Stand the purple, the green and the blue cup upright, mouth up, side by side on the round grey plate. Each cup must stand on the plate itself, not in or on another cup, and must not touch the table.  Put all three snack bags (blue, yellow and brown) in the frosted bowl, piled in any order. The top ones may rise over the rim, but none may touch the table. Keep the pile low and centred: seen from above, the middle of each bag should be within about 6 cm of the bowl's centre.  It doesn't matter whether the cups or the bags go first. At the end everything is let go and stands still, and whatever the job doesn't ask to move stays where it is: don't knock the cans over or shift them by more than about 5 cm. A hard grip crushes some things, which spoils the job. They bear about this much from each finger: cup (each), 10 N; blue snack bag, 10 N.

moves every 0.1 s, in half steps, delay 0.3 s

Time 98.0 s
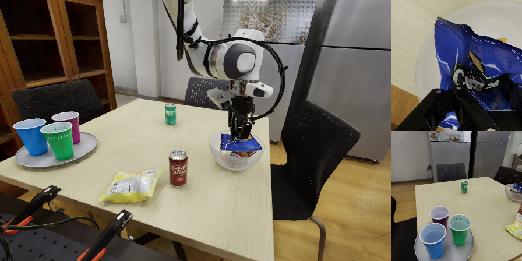C526 R539584395502600497480503598044e464453332

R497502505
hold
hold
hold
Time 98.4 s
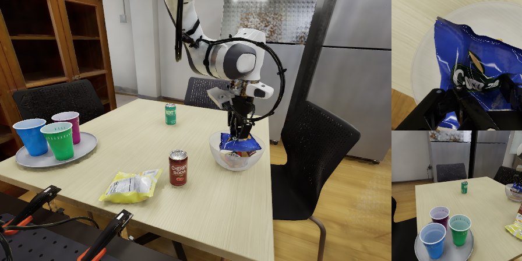C526 R538584397500600500479500598044e464453331

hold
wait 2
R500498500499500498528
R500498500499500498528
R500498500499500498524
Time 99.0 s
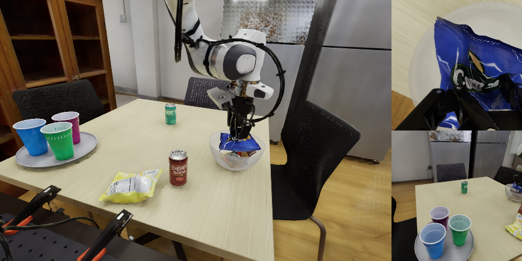C526 R538584397499600500479500598044e464453331

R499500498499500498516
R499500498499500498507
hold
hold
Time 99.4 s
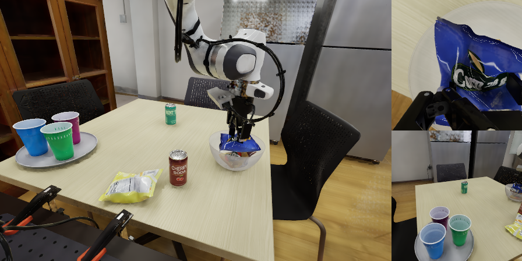C526 R538584397500600500479500598068e464453331

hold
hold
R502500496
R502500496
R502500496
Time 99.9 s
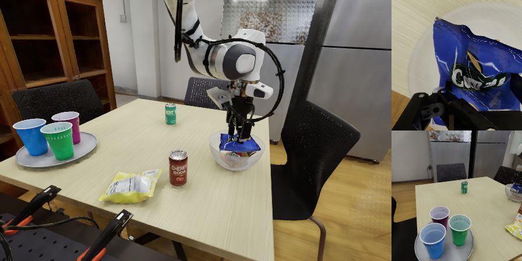C526 R538584397500600500479500598072e464453331

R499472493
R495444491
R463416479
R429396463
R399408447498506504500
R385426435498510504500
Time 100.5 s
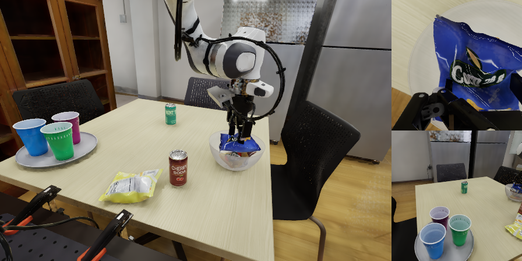C526 R539582398501600501479500598072e463451331

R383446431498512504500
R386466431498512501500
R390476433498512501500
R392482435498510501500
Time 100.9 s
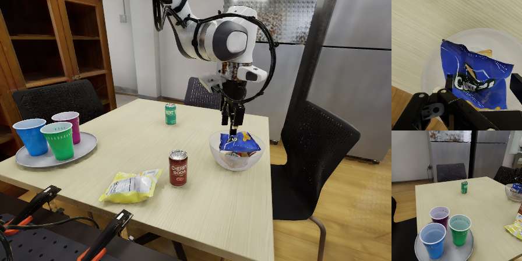C526 R529571394501600501481500598072e456441326

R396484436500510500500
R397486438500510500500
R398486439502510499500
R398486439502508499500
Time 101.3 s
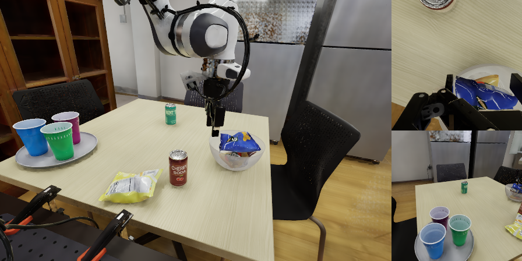C526 R514570387500600499487501599072e449433320

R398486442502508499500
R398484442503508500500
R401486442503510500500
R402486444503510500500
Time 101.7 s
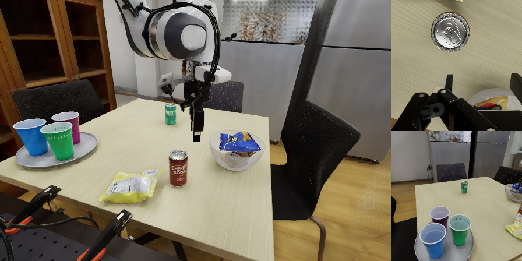C526 R500571380500600499491501600072e443427315

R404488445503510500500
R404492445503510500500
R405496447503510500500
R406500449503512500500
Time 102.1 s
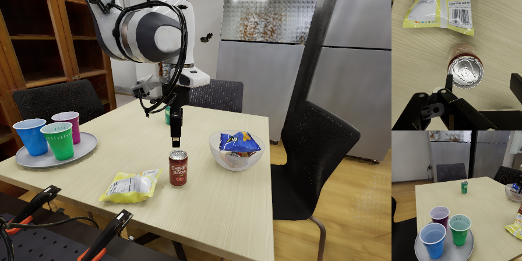C526 R486572373500600499496501600072e438423309

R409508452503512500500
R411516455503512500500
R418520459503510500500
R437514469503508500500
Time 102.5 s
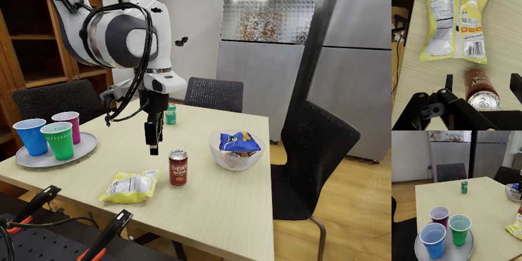C526 R473574366500600499501501600072e435420305

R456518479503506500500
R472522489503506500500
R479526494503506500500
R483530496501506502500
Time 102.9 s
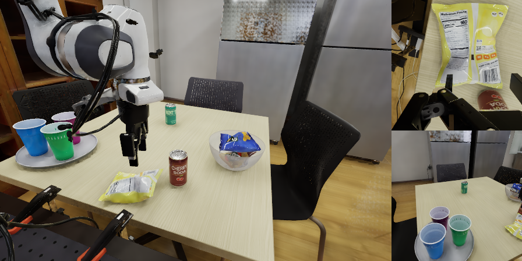C526 R462579360500600499505501600072e433420305

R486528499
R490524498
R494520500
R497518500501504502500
